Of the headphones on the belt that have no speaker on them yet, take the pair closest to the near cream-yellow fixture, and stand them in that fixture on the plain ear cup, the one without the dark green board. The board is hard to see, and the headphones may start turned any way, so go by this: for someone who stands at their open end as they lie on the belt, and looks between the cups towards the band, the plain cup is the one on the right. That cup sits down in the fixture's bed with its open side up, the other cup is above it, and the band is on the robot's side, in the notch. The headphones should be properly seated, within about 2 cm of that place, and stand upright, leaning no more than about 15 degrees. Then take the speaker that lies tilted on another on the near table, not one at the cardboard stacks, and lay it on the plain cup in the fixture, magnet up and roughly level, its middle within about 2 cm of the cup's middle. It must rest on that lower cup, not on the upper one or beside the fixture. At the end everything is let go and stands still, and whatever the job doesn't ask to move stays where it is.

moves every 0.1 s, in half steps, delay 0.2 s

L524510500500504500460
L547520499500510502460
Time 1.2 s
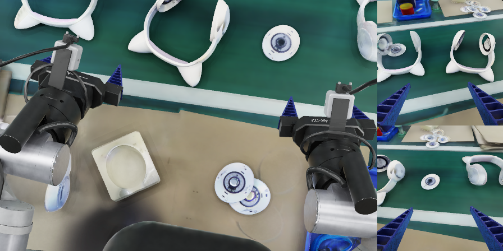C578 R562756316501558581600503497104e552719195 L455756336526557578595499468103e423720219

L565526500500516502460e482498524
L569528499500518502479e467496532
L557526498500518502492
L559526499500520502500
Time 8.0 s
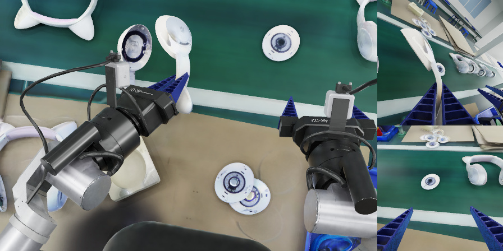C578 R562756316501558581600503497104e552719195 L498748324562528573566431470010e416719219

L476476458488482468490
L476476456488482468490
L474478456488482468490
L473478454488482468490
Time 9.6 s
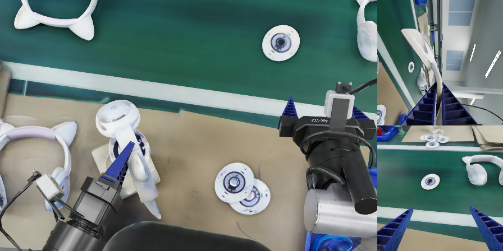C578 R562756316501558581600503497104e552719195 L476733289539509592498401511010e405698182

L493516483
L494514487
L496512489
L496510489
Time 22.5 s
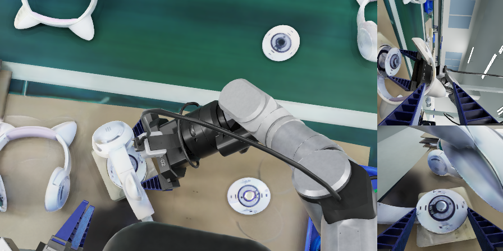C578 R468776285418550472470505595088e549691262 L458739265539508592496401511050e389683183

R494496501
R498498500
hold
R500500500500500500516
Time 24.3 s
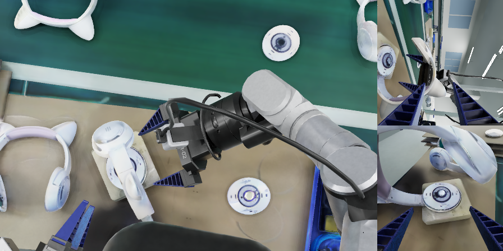C578 R479772288418551472470505595102e558688263 L458739265539508592496401511050e389683183

R531476513
R505490503
R495496497
hold
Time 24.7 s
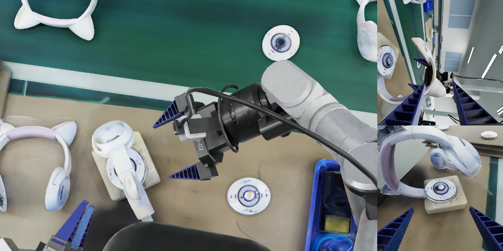C578 R486767291418551472470505595102e563684264 L458739265539508592496401511050e389683183

hold
hold
hold
hold
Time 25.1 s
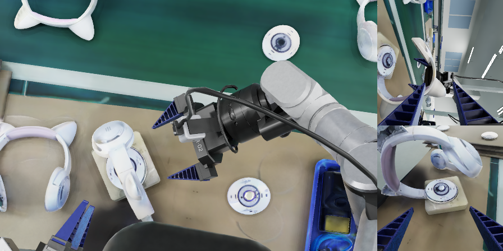C578 R486767291418550472470505595102e563684264 L458739265539508592496401511050e389683183

hold
hold
hold
hold
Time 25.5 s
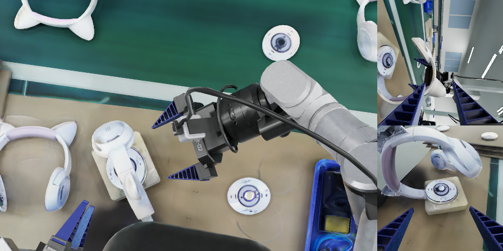C578 R486767291418550472470505595102e563684264 L458739265539508592496401511050e389683183

hold
hold
hold
hold
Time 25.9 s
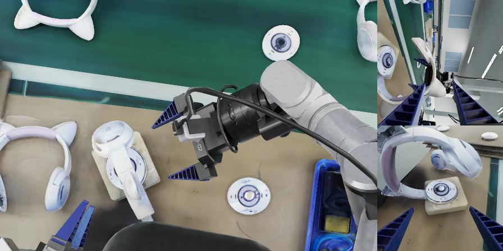C578 R486767291418550472470505595102e563684264 L458739265539508592496401511050e389683183

done
